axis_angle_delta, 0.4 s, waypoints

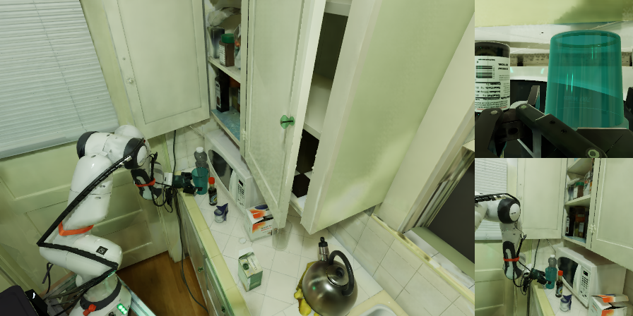R 638 146 56, 75 -57 -33, 60 80 1, 88. Camera -77 -654 1006, 64 49 -59, 61 -79 1

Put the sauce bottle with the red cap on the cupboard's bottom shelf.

position: -5.2 2.9 1.8; rotation: 0.25 0.58 0.78 2.4; gripper: 8.9
